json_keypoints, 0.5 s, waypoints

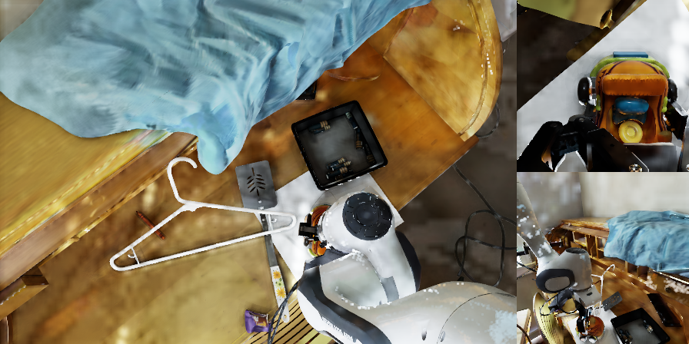R 415 16 43, 0 0 -100, 47 88 0, 62. Camera 401 183 968, 21 -8 -97, -36 -93 0
{"arm": {"points": [415.7, 16.1, 162.6, 396.0, -20.2, 42.7, 434.8, 52.4, 42.6]}}

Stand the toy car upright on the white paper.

{"arm": {"points": [419.1, 18.7, 157.9, 395.2, -25.3, 37.8, 444.0, 62.7, 38.0]}}
